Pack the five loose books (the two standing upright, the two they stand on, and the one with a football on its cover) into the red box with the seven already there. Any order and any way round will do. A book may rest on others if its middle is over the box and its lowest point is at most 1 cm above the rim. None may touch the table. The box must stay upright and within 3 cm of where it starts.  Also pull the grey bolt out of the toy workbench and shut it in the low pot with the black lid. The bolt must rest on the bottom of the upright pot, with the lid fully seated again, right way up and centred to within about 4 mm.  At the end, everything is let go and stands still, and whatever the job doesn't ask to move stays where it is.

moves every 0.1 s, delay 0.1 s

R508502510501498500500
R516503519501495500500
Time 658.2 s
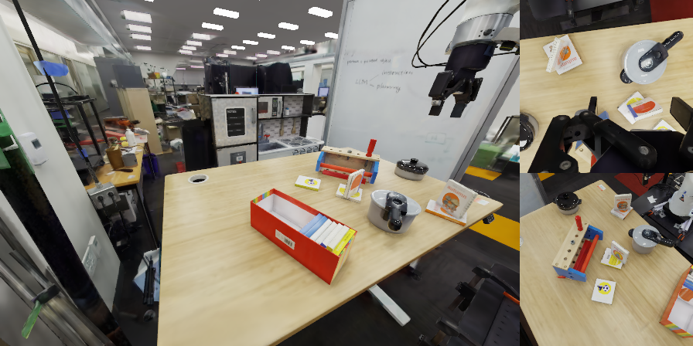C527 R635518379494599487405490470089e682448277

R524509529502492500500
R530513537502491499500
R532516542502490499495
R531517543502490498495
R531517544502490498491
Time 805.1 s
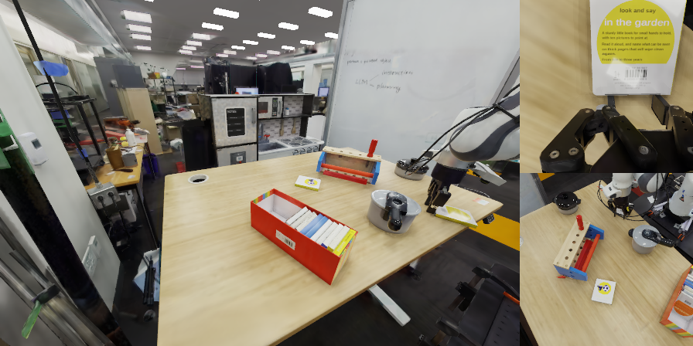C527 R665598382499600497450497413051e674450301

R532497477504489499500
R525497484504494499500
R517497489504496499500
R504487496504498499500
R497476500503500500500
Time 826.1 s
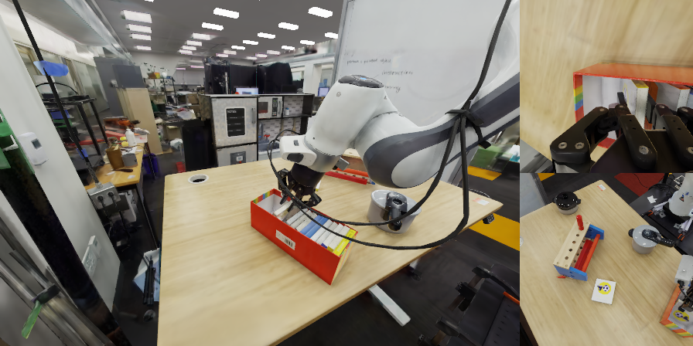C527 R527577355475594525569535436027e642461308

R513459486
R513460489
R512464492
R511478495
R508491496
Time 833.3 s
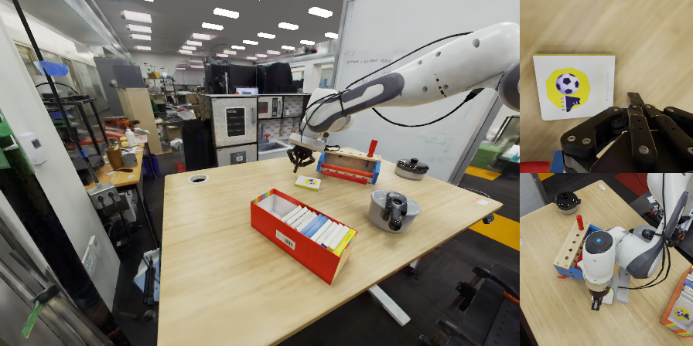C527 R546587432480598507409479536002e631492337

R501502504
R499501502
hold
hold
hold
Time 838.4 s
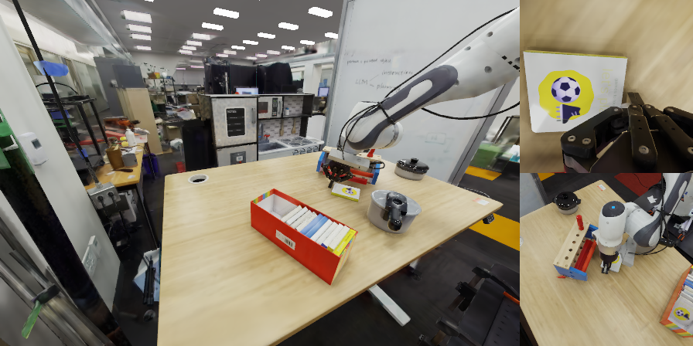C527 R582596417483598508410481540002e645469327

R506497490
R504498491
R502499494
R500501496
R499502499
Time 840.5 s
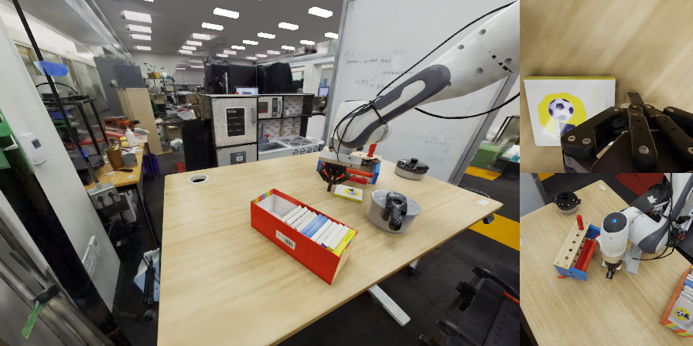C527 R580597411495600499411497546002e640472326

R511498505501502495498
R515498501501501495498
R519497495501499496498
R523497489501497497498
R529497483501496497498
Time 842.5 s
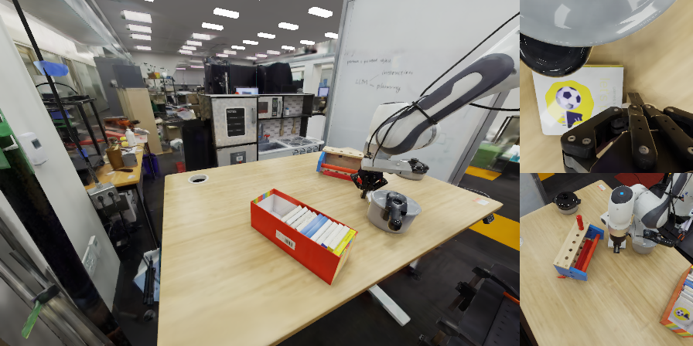C527 R611597399500600499404500527002e654460317

R536496483502492500498
R537496483501492500498
R537496484501492500498
R536496484502492500498
R536496485502492500498
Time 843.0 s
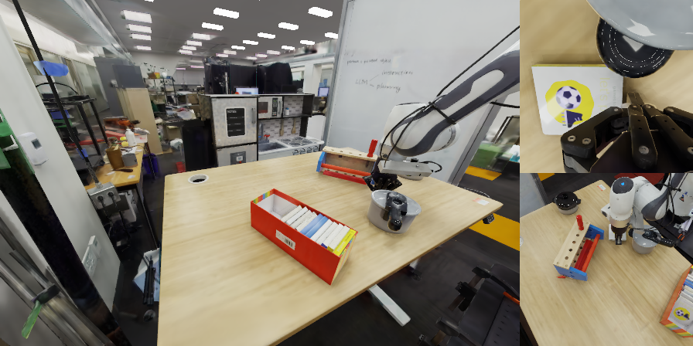C527 R623597395500600498402500519002e659456313

R535496485502492500498
R536496486502492500498
R536496487502492500498
R536496487502492500498
R535496487502492500498
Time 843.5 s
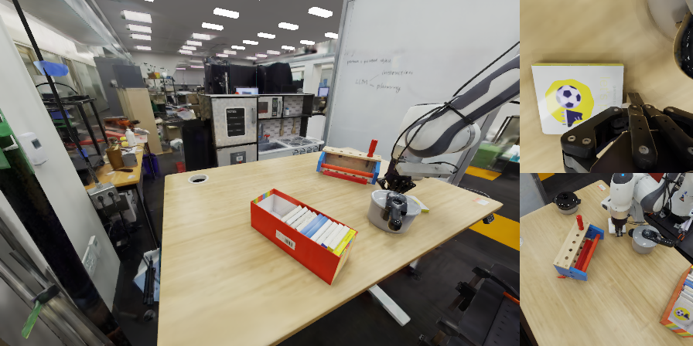C527 R634597393500600498401500511002e663454311

R534497488502492500498
R533497489502493500498
R524496490502494500498
R516496492503496500498
R505486494503496500498
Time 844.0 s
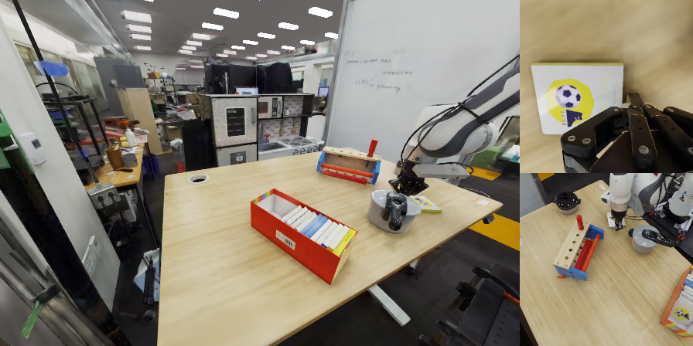C527 R642597391500600498400500506002e666453309

R497476495503495499498
R496474495502487500498
R497476493501480500498
R499481492501474500514
R500485493500472500506
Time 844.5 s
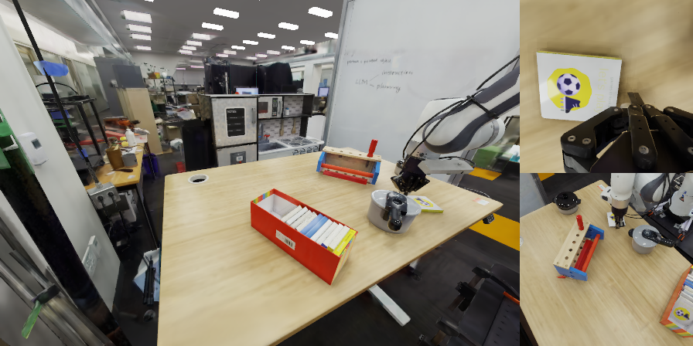C527 R642592392500600500400500490005e668452305

R501487492500471499510
R501488492500471499500
R500487493500470499512
R500487494500470500507
R500486495500470500511
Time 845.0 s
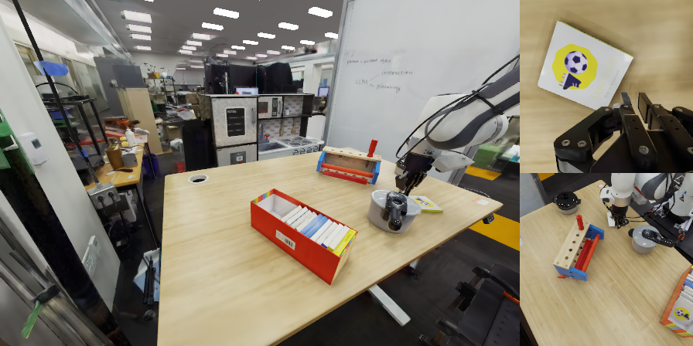C527 R642590391500600500408500460020e669451303

R500486496500470500507
R499486496500471500512
R498486497500471499507
R497487498501471499511
R497487500501470499507
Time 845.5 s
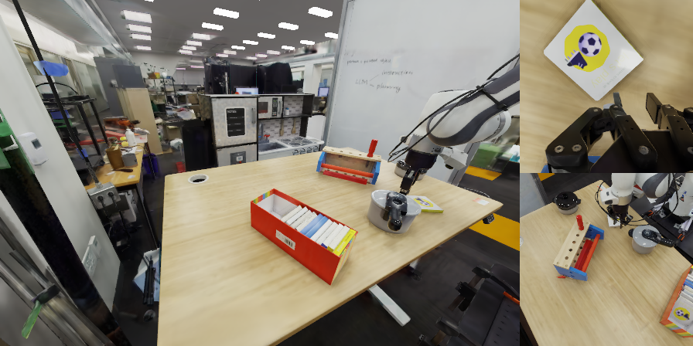C527 R641587391500600500431499428037e670450302

R497490500500470499514
R497493500500470499508
R497496500500470500507
R497498500500470500500
R497500500500470500500
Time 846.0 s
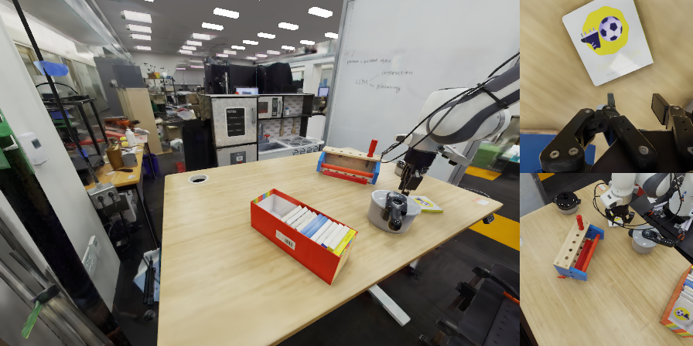C527 R640586391500600500458500409051e670450301

R497502500500471500500
R497504500500473500500
R496504500500476500500
R496503501501483500500
R496501502501490500500
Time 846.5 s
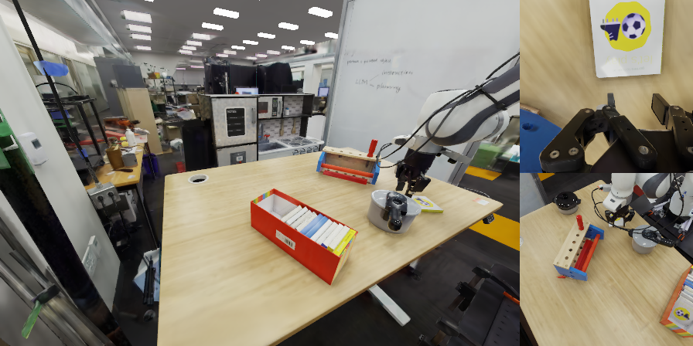C527 R641588391501600499492499400051e670451302

R496499503501494501500
R496499503502496501500
R496498503502498501500
R496498503
R496499503
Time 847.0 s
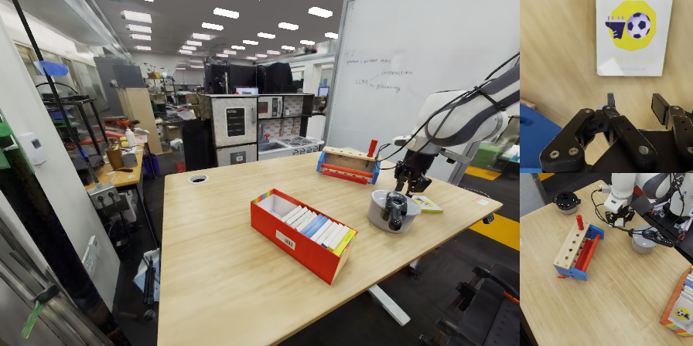C527 R640588391500600499496499400051e669451302

R497499502
hold
hold
hold
hold
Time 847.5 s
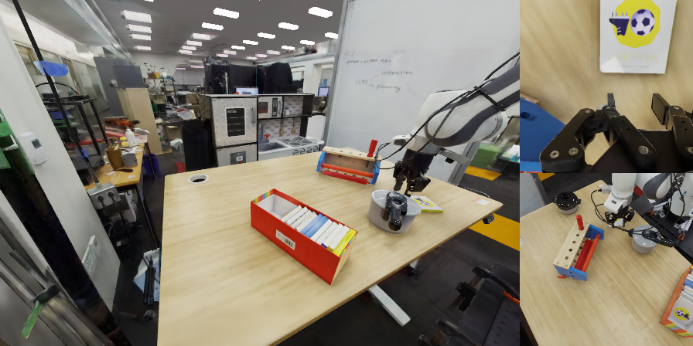C527 R640588392500600500496500400051e669451303

hold
R497506499
R494513500500501500500
R495520500
R497525500499502500500
R499526499
R501526499
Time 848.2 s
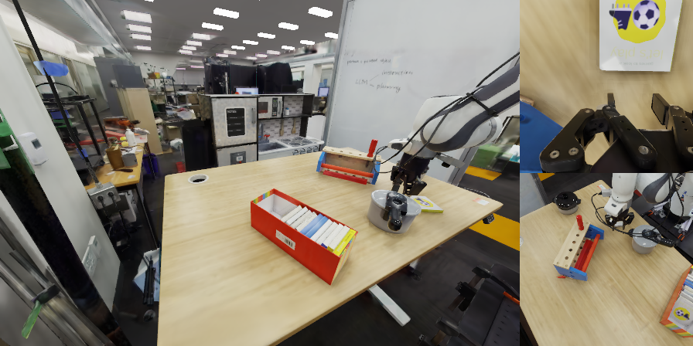C527 R638592392500600500495500400051e667452305

R502518499
R503511497
R502504498
R501501498
R507499498
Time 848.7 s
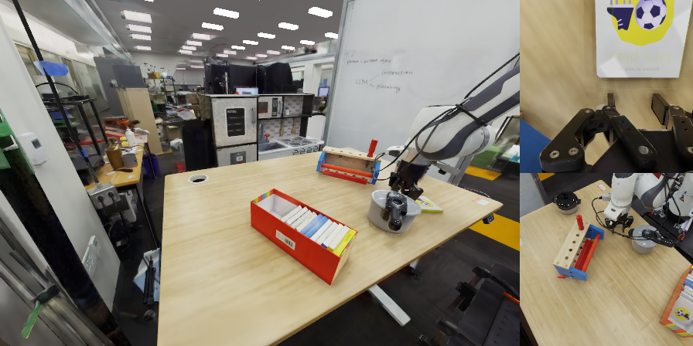C527 R638598392500600500495500400051e665453309

R513499497
R520499497
R526498496
R534498494
R541497492
R546498490
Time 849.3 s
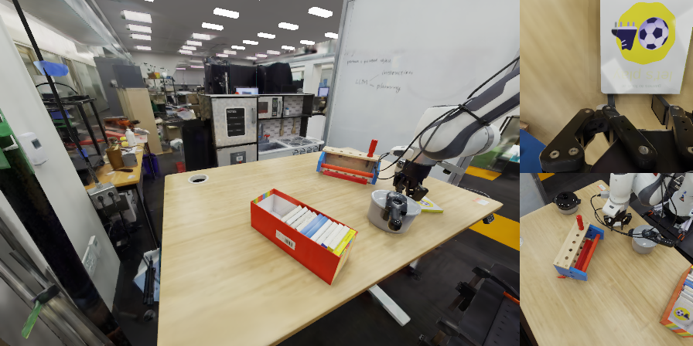C527 R646598393500600500495500400051e667453309

R548498489
R544498491500505500500
R500500500500500500500
R500500500
R491499500
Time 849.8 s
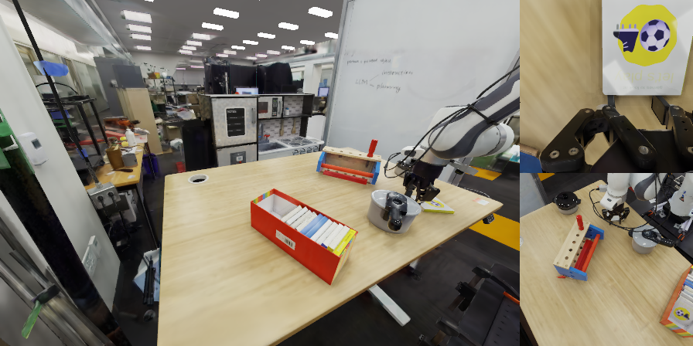C527 R653598393500600500493500400051e669453309

R494500500
R498500501
R499500501
hold
R499498498500502500500
R498496494500503500500
R498496494
R498496494
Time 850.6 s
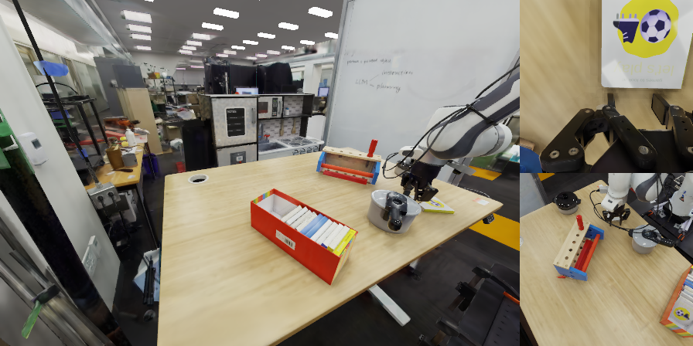C527 R651598392500600500494500400051e668453309

R505496495500504500500
R512497495500506500500
R521497496500510500500
R528497497500514500500
R533496497500517500500
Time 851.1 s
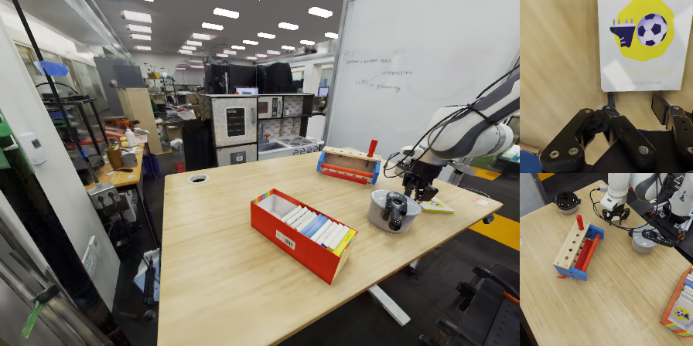C527 R654598393500600500486500401051e669453308

R534496496500519500500
R534496494500519500500
R533497492500520500500
R532497491500520500500
R532497490500519500500
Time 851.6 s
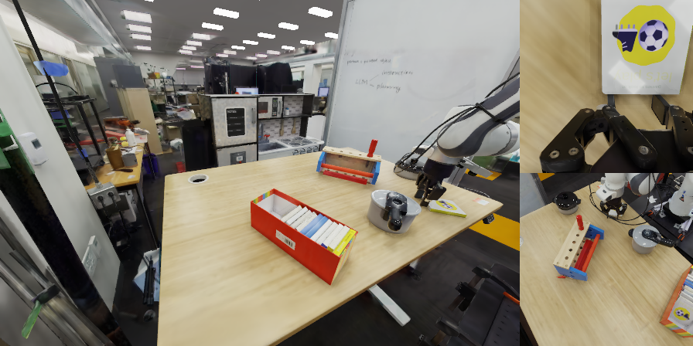C527 R666597394500600500464500407051e672452308

R532497488500519500500
R532497487500519500500
R533497482500515500500
R534497478500511500500
R534497474500507500500
